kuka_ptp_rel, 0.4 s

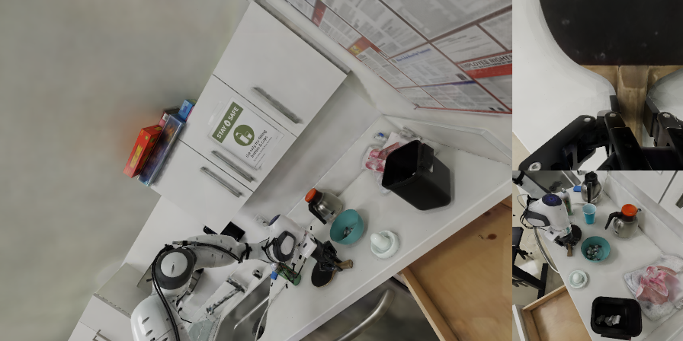R joints 29 31 -24 -121 21 147 79, 573 44 17, 0 -1 -100, 100 -1 0, 26. Camera 108 -664 597, 66 75 -7, 40 -43 -81

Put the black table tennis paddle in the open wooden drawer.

PTP_REL {A1 0.91, A2 -2.05, A3 -1.18, A4 -0.37, A5 -1.37, A6 -1.63, A7 0.95}
GRIP(0.0)
